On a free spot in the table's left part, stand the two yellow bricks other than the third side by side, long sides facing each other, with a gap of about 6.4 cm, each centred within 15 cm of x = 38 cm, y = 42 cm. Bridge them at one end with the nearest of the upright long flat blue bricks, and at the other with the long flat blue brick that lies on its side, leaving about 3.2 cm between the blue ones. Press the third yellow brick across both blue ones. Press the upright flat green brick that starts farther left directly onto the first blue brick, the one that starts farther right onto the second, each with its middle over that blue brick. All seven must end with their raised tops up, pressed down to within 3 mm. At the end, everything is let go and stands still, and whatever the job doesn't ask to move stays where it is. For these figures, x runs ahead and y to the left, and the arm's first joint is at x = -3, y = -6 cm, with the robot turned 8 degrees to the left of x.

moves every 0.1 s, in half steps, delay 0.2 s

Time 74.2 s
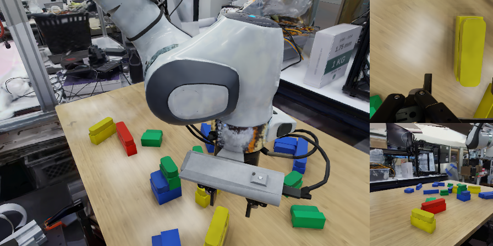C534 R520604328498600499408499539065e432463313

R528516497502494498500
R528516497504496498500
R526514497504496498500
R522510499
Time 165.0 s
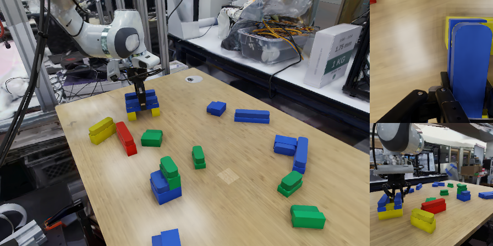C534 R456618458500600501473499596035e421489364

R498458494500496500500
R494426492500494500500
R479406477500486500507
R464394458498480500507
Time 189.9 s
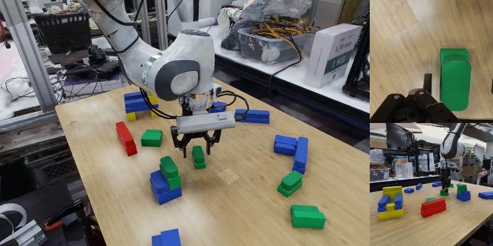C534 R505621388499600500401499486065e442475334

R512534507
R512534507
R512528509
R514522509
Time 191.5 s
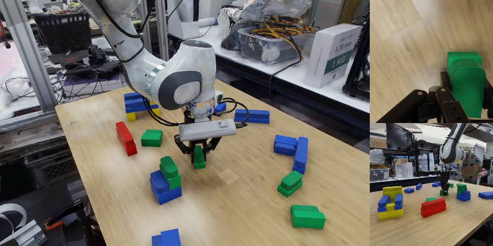C534 R507627390499600501401499486031e445478336

R500504496
R500504496
R500504496
R500504498
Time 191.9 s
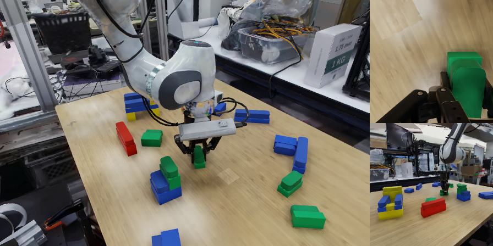C534 R507626390500600500401500486031e445478336

R500504498
R500504498
R500504496
R500504496
R500504498
R500504498
R494476502500504500490
R490448508500508500490
R479424523500514500490
R468404534498518500490
R450400542498524502490
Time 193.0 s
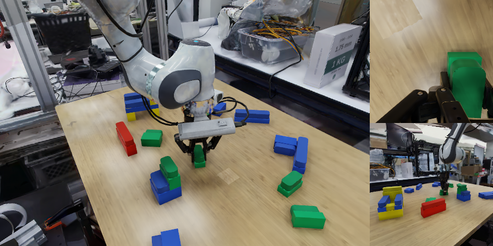C534 R507625391501600500401501488031e444478336

R440402547498528504490
R434414549496532504490
R432424549496534504490
R432434553496536504490
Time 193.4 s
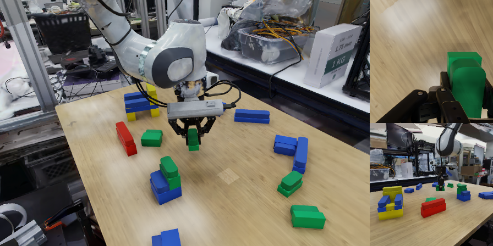C534 R502615399502600501400502500031e438474336

R432440553496536504490
R432444555496538504490
R434446555496538504490
R434448555496538504490
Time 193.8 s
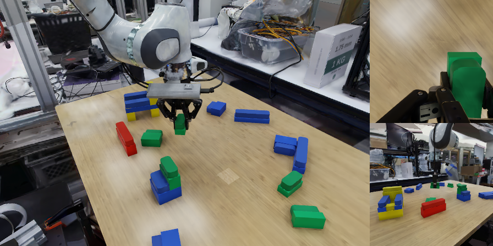C534 R493608410502600501402501518031e432471337

R434450555496538504490
R435450557496538504490
R435452557496538504490
R435452557496538504490
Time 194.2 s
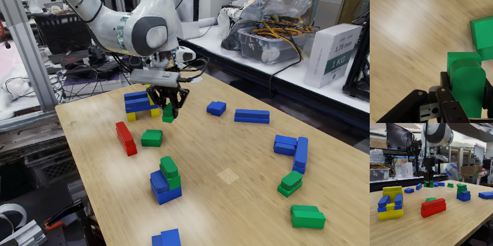C534 R485604421501600501407501537031e429471339

R435454559496540504490
R437456559496540504490
R437460561494538504490
R437462563494538504490
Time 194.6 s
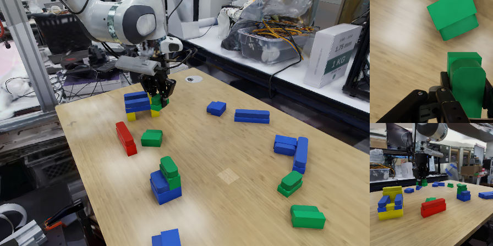C534 R475599431501600502417500555031e426471341

R439464565494538504490
R439466565494538502490
R441468565494538502490
R439470565494538502490
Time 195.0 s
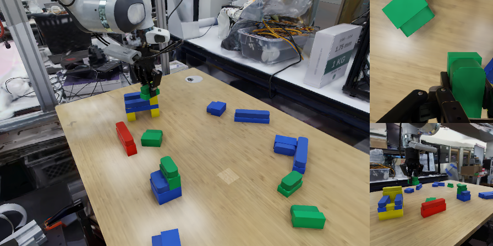C534 R466594442501600502430499571031e423472345

R439472567494538504490
R441478567494540504490
R441484569494540504490
R441496567494538502490
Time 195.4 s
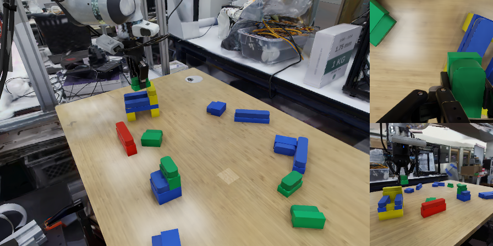C534 R457591453501600503445498584031e421475349

R441506567494538502490
R460506544492526502490
R470518535492522502490
R479524527492518502490
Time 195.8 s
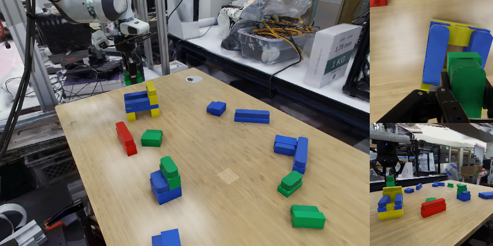C534 R448592464501600503463498593031e419479356

R481526523494516502490
R485516515494512502490
R486514509494508502490
R490510504496504502490
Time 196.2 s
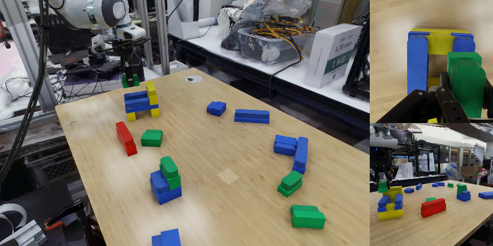C534 R445598469501600502472499596031e418484361

R492510500
R494508500
R494506500498502502490
R494506504
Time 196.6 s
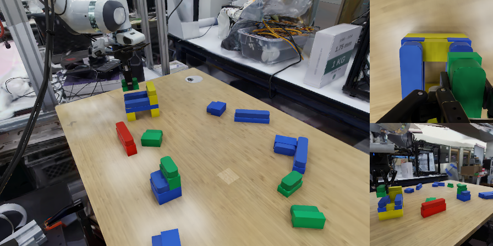C534 R444602470501600500474500597031e418487363

R492506504
R492506504
R494500504
R494494502
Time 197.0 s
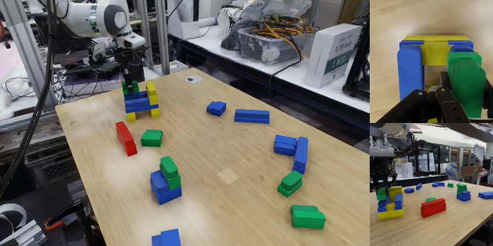C534 R443605470500600500475500597031e418488364

R496488502
R496486502
R496486502
R494486500
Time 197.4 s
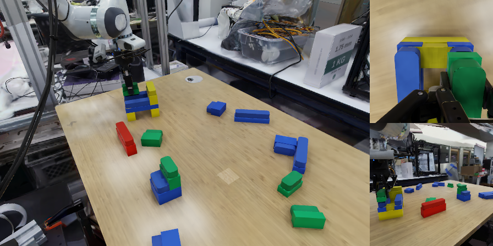C534 R443606470500600500475500597031e418489365

R494488500
R496490496
R496492494
R498494492
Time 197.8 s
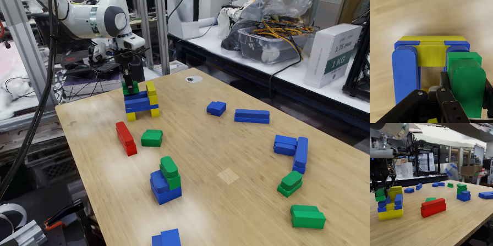C534 R443605471501600501475500597031e418489365

R496494492
R496494492
R496494494
R496496494
R496498496
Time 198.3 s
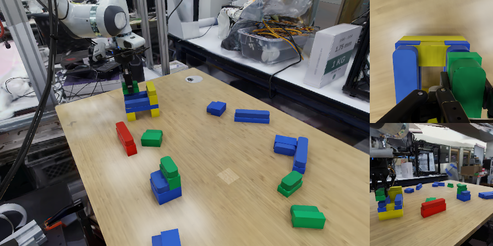C534 R443605471501600500475500597031e418489365

hold
hold
hold
hold
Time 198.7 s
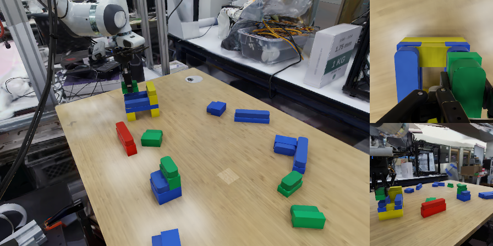C534 R443604471500600500475500597031e418489365

R500508498
R500514498
R500518498
R500524500500502500490
R502524504
R502520506
R502516508
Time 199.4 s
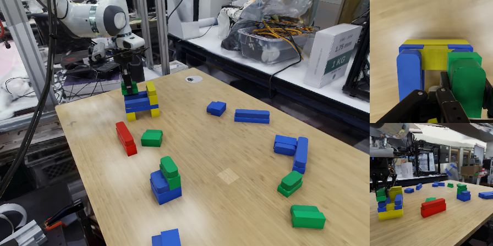C534 R442605470500600499475501597031e418489365

R502514510
R502512510
R502512510
R502512510
R503508512
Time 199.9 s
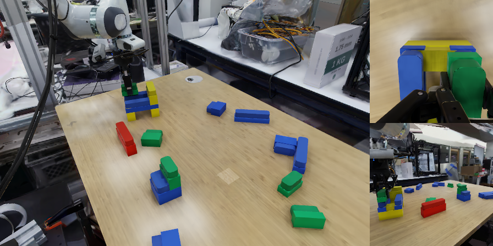C534 R442606469499600498475502597031e418489365

R502506510
R500502508
R500498506
R500498504
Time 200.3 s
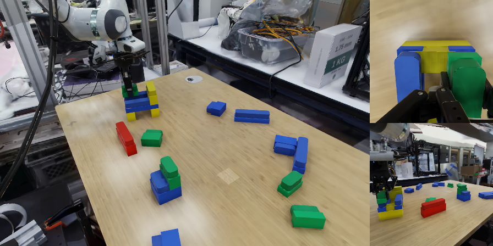C534 R442608470500600499476501597031e418490366

R502498504
hold
hold
hold
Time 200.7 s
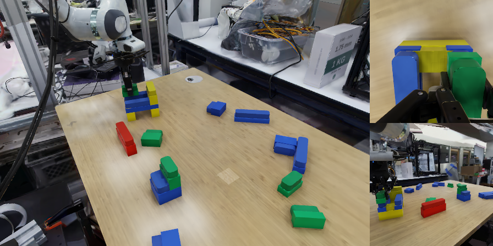C534 R442608471500600500476500597031e418490366

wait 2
R500504500
R502506500
R502514500
R502520500
R502526502
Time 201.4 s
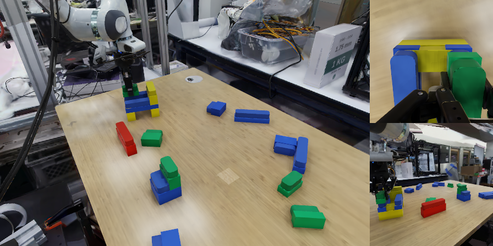C534 R443608471500600500476500597031e418491366

R502528502
R502522502
R502520502
R500520502
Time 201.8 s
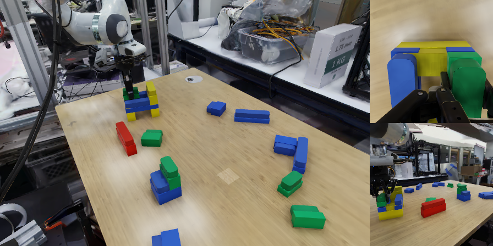C534 R443612471500600499476501597031e419492367

R500522502
R502514500
R502510500
R502510500
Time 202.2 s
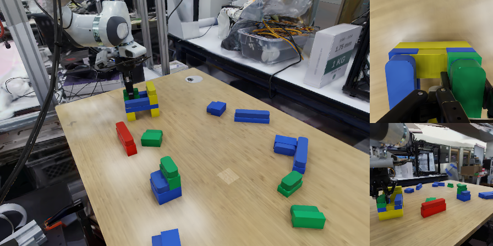C534 R443613471500600499476501597031e419493368

R502510500
R502510500
R502510500
R502510500
R502510500
R502508500
R502508500
R502506500500500500521
R502504500500500500521
R502502500500500500521
R500498500500500500514
R502462500
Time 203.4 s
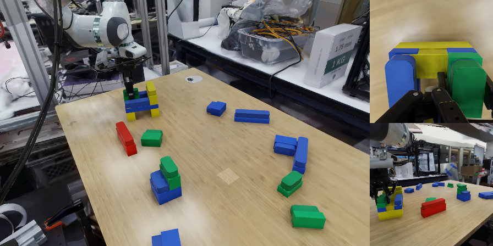C534 R443613471500600499476501597043e419493368

R504430500
R510404490
R515386475
R524384457496496500513
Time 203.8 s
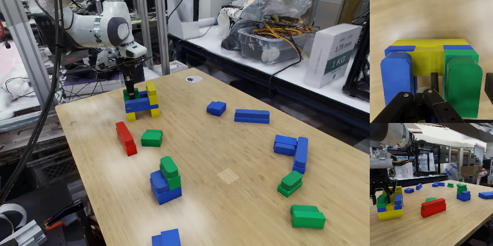C534 R444612472500600501476499597052e419493367

R531390442496496502513
R543408426494494502510
R550426412494492504500
R554444403494492504500
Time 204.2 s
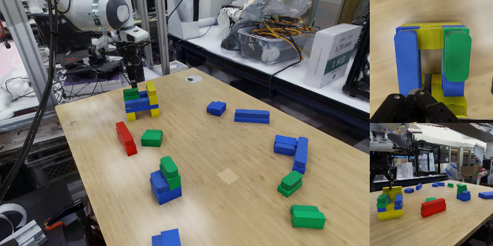C534 R448598472501600502477498597065e419487363

R553456399494492504500
R551468398494492504500
R549476398496492504500
R550484402496492504500
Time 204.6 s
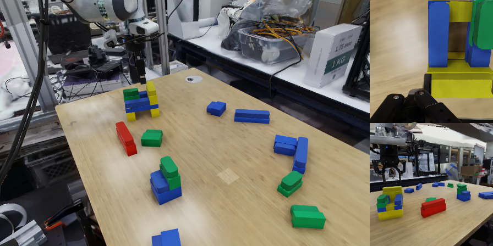C534 R459592463502600501475499597066e421482357

R550488406498492504500
R550492410500490504500
R550496414502490504500
R550496414502490504500
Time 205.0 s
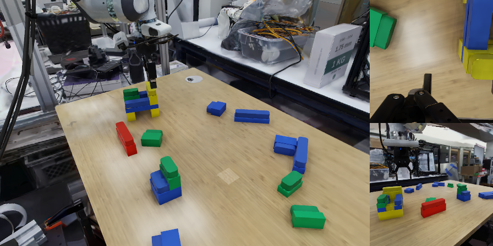C534 R470592452501600499473502596066e424478352

R550496416502492504500
R548496416502492504500
R548496418502492502500
R548496418502492502500
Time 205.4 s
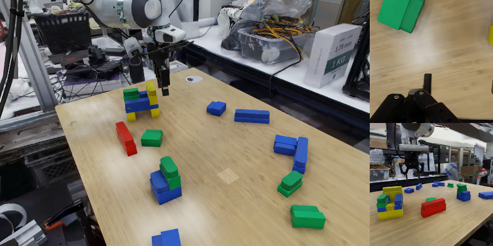C534 R480595442501600498470502595066e427477349

R546496420502492502500
R546496420504490504500
R548496420504490504500
R548496420504490504500
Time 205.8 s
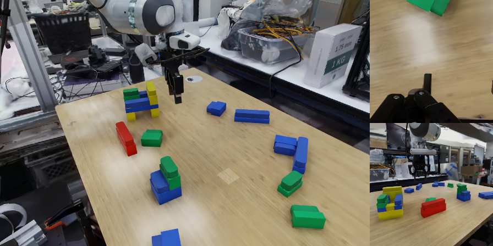C534 R491597432501600498468502595066e430476346

R548496422502492502500
R547496424502492502500
R547498426502492502500
R547498428504492502500
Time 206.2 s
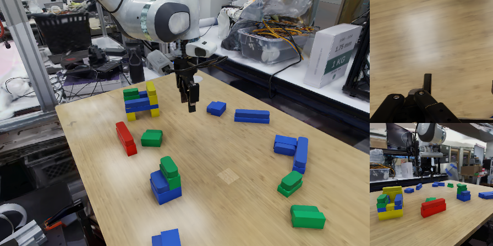C534 R502599421501600498466502594066e433475344

R549500428504492502500
R551502428504490502500
R551504430502490502500
R553508431502490502500
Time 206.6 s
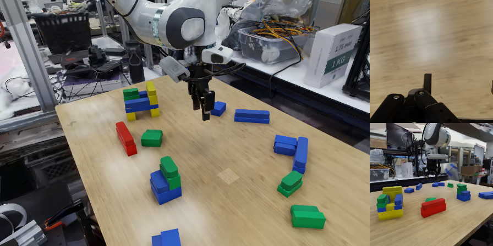C534 R512601411501600499464502593066e436475341

R553510435502492504500
R555510437504492504500
R557510439504492502500
R561508441504492502500
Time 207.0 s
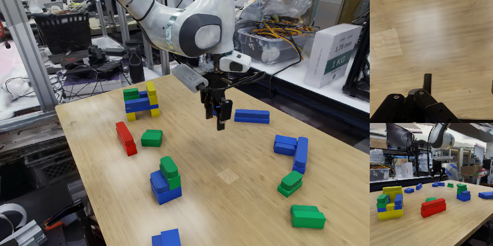C534 R521603400501600498461502592066e440476339

R563508443502492502500
R566508445502490502500
R566508447502490502500
R566510447502490502500
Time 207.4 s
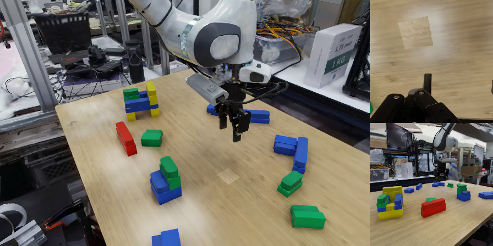C534 R531605390501600498459502591066e444478337

R566510445504492502500
R566510445504492502500
R568510445504492502500
R568510445502492502500
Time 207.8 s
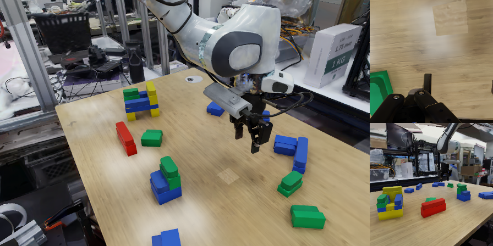C534 R541608381501600498457502590066e450481335

R568510447502492502500
R546506466502492504500
R541506470502492504500
R537504472502492506500
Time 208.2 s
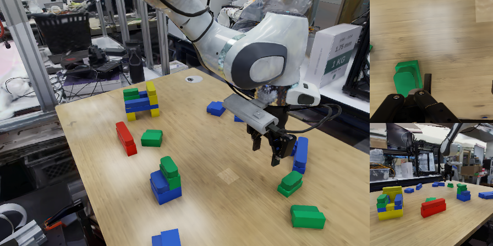C534 R551611371502600498455502589066e455485333

R533502472502494506500
R523498479502494506500
R517500481502496506500
R513500485502496506500
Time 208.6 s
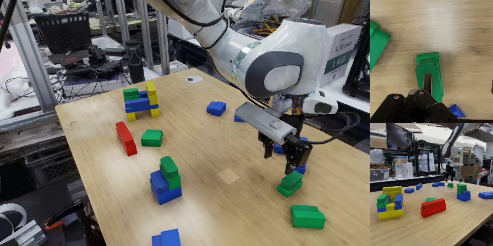C534 R558613366503600499453503588066e459488332

R511498487502496508500
R509498488502496508500
R508496490502496506500
R508496490502496506500
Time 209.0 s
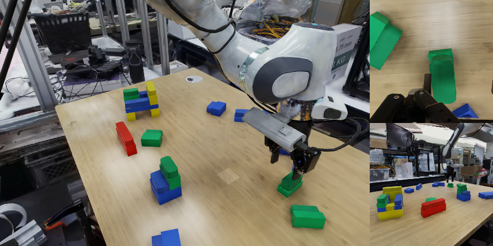C534 R561615363503600498453503588066e461490332

R506496490502494506500
R506496490504494506500
R502494494504496506500
R498492496504496506500
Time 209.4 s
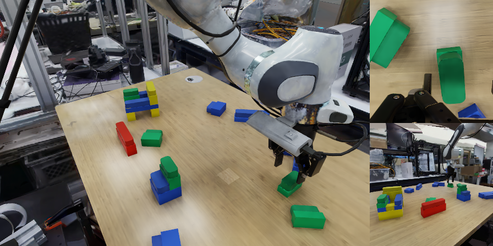C534 R563616362503600498452503588066e462492331

R496488502502496506500
R494488504502496506500
R492488504502498506500
R490488502502498506500
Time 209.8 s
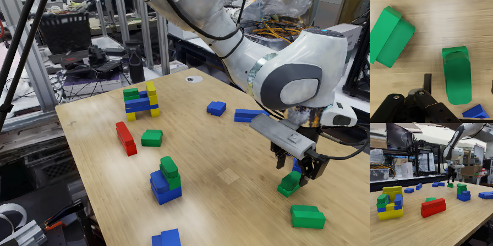C534 R564616361503600498452503588066e463492331

R492488502502498506500
R494490502
R496492500
R496494498
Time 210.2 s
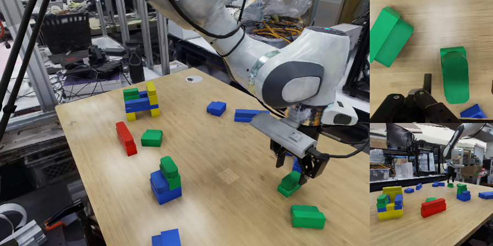C534 R564616361501600499451501587066e463492331

R496496498
R496498500
R496498500
R496498500
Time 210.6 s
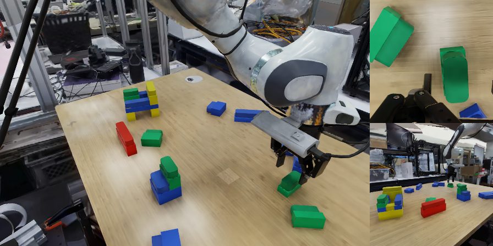C534 R564615361500600499451500587066e464492330

R496498498
R496498498
R496498498
R496500498
R496500498
R496500498
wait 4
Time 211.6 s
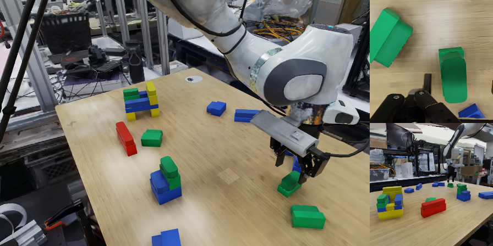C534 R563615361499600500451500587066e463492330

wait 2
R510520500500488500500
R518534499500478500500
R520536499500476500500
R522544499500484498500
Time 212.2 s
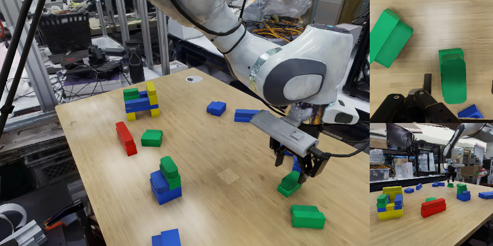C534 R563615361499600500449500586066e463492330

R526546501500490496500
R528544503502494496500
R528542505502496496500
R530538505502496496500
